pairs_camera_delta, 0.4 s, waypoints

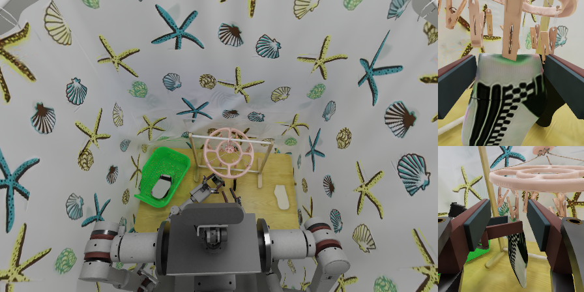R 46 254 1258, -40 -87 27, 89 -31 33, 41. L 2 188 1343, 74 -57 36, 67 64 -37, 70. Camera 1450, 1 -51 -86

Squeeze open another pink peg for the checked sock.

R: grip=+1 | L: position x=+4 y=-1 z=+14 rotation rx=+0.0 ry=-0.1 rz=+0.1 grip=-6
